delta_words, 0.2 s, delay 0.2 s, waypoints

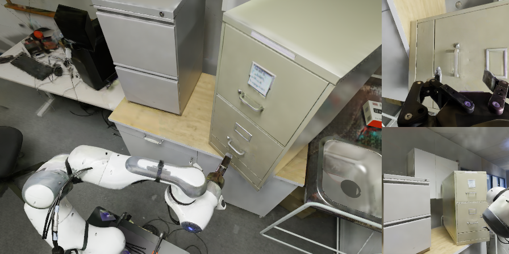R 148 853 431, 44 32 84, 27 -94 22, 79. Camera 1105, 0 81 58, 100 1 0

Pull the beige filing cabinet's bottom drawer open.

R right 6 down 2 away 7 tipaway 0 close 40
